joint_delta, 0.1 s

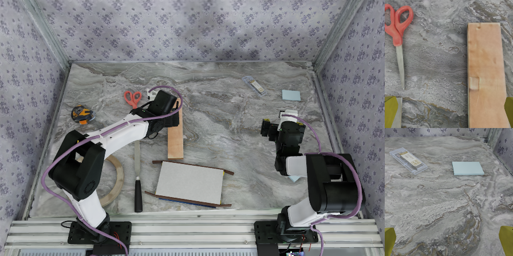R joints 0 88 21 41 12 2, 377 -335 85, 88 -20 -43, -19 -98 8, 93. L joints -34 102 67 -23 -23 -29, 399 126 107, 63 6 -77, 6 -100 -3, 93. Camera -144 3 971, 49 0 -87, 0 -100 0

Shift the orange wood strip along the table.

L481542551445511462500
